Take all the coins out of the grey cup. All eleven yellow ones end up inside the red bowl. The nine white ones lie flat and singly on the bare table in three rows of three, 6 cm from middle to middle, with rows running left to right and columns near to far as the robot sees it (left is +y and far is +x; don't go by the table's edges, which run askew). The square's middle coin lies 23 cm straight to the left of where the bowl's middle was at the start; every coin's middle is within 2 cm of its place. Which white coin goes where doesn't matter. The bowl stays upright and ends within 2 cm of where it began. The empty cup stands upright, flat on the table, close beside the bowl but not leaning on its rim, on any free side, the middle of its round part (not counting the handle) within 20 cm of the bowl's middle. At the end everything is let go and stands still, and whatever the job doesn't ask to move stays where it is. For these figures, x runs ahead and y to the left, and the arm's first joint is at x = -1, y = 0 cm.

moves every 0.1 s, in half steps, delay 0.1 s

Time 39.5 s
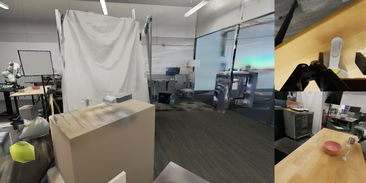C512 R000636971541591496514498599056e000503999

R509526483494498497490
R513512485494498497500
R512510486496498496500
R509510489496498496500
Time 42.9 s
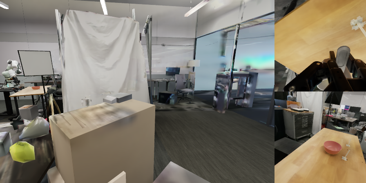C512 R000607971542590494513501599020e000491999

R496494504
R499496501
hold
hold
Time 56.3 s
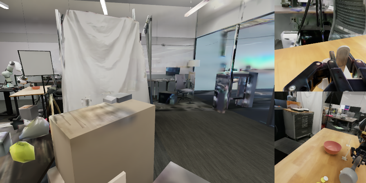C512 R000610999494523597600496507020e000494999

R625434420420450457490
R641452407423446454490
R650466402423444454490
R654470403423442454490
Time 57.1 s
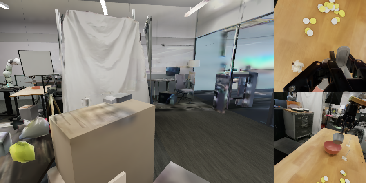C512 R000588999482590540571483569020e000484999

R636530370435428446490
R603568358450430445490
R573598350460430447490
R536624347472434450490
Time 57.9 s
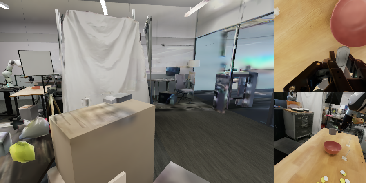C512 R000608999528596501511496599020e000490999

R501648419491464473490
R504638449492476483490
R508628470493484490490
R514594486496490493490e542562449
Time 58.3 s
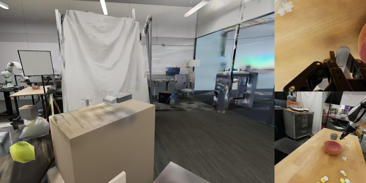C512 R000628999539592504495498600020e000497999

R517566492496494493490e532550464
R516544490497496494490
R513532488496496496490
R509526486
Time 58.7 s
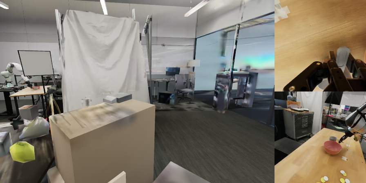C512 R000637999541591504493498600020e000503999

R507526487
R505524487
R503524486
R503522486
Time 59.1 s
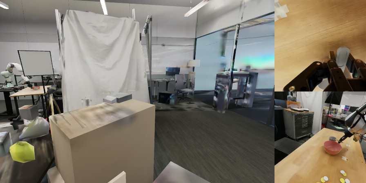C512 R000638999541591504492499600020e000504999

R503520486
R503518486497498497523
R503516486497498497523
R502514487499498499523
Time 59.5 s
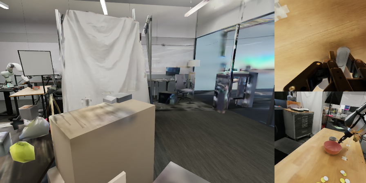C512 R000639999541591504493499600024e000504999

R500510492499498499515
R494474497499498499506
R486438500
R469410537498498510500
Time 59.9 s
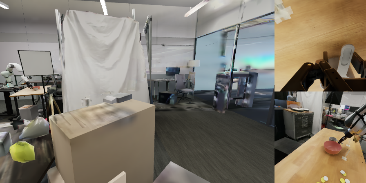C512 R000639999542591503493500600043e000505999

R447390575498498521500
R426406628498498535500
R411428665497502544500
R399452679497504547500
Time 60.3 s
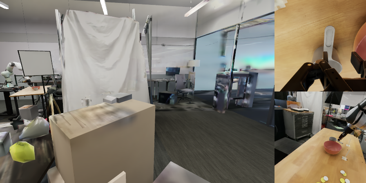C512 R000627999535594503490500599043e000497999

R395468671495506549500
R394472659495506549500
R396468646495506547500e448464550
R400464639493508542500e450466534
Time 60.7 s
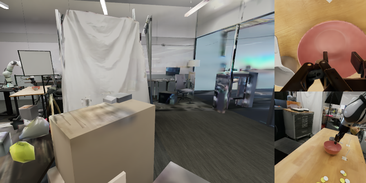C512 R000623999513599503488498599043e000491999

R405458635492508538500
R407454635491506537500
R409452639492506535500
R412452639491506534500
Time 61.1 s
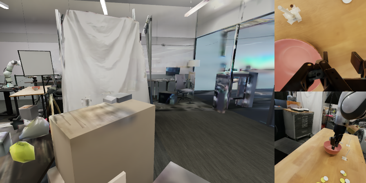C512 R000619999495600502489497599043e000488999

R413454635488506534500
R427460609487506529500
R438466583488504525500
R459476536488504517500
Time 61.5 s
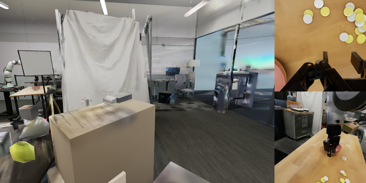C512 R000613999480598503489495599043e000488999

R476488501488506511500
R486496480487506507500
R489498474487506507500
R489498474489506505500
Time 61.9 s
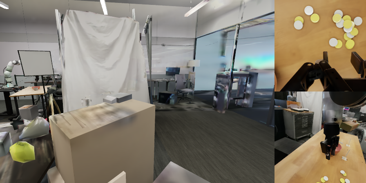C512 R000611999476597502489495599043e000488999

R489498474489506505500
R492498477490504504500
R496498484491502503500
R499498493
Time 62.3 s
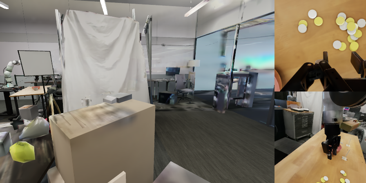C512 R000611999474597499491499600043e000488999

hold
hold
hold
hold
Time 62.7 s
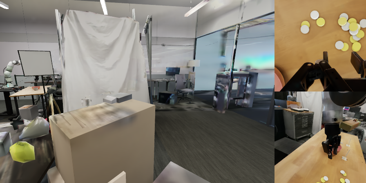C512 R000611999474596498492500600043e000488999

hold
hold
hold
hold
hold
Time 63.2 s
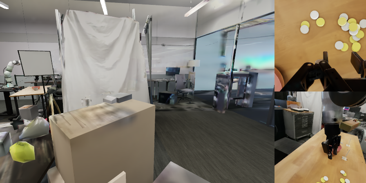C512 R000611999474596497491500600043e000488999

R489520483500504494500
R480538467502508490500
R463570441500512480500
R447592424502516473500
R430600412504518469500
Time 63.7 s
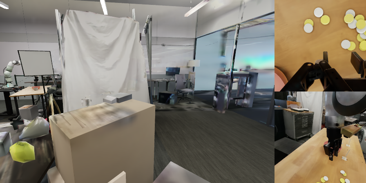C512 R000618999479598497495502600043e000488999

R419598409505520468500
R421596420506520472500
R427596432508518473500
R447586456508512482500
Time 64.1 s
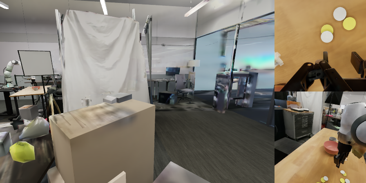C512 R000636999493600497504504600043e000487999

R465580475507506487500
R485558490506502492500
R494540497506500494500
R499524501504498496500
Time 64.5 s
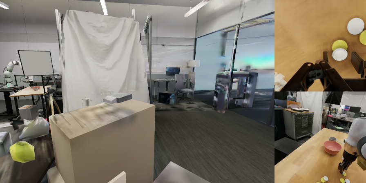C512 R000647999498600498509502600043e000490999

R501514501504498496500
R503508503506498494500
R503508503506498494500
R501510501504498496500
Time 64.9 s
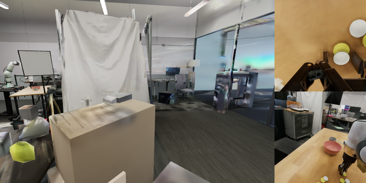C512 R000649999498600498509502600043e000492999

R501512501
R501514501
R501516501
R501520501
R501522501
R500522500
R500522500
